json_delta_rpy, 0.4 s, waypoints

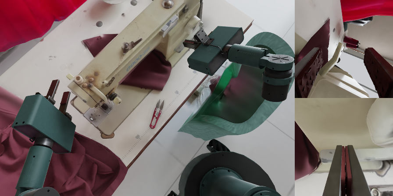R 544 -219 91, 79 -1 -62, -1 -100 0, 0. L 693 150 162, 61 -72 -34, 41 -9 91, 41. Camera 412 127 687, 18 -20 -96, -75 -66 0

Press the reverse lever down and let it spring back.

{"right": {"position": {"x": 9.6, "y": 6.2, "z": -10.6}}, "left": {"position": {"x": -0.1, "y": 0.0, "z": 0.1}, "grip": 0.49}}
